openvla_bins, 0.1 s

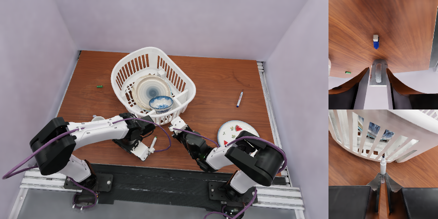R 68 75 917, -43 -63 65, 79 -61 -6, 8. L -200 126 886, -27 32 91, -55 73 -42, 34. Camera 906, 1 -49 -87

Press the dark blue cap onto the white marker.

128 128 128 128 128 128 0 129 129 130 125 131 127 99
